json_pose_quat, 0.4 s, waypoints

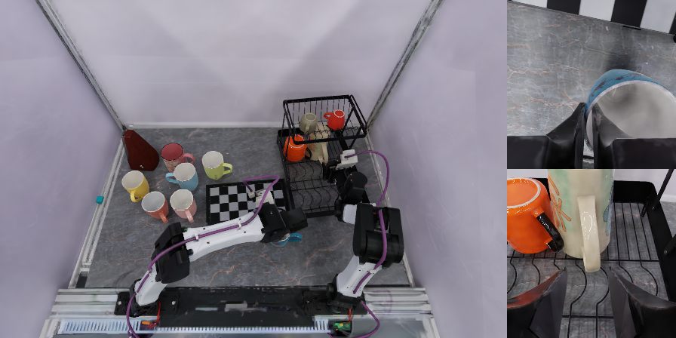R 474 -335 117, 98 16 -10, 17 -99 1, 42. L 205 -87 105, 47 9 -88, 28 -96 6, 7. Camera -94 -40 981, 53 0 -85, 0 -100 0
{"right": {"position": [0.474, -0.335, 0.117], "rotation": [0.052, -0.740, -0.065, -0.667], "gripper": 0.042}, "left": {"position": [0.205, -0.087, 0.105], "rotation": [0.009, -0.957, -0.146, -0.249], "gripper": 0.007}}

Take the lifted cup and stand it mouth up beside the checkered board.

{"left": {"position": [0.202, -0.073, 0.106], "rotation": [0.037, -0.957, -0.137, -0.253], "gripper": 0.000}}
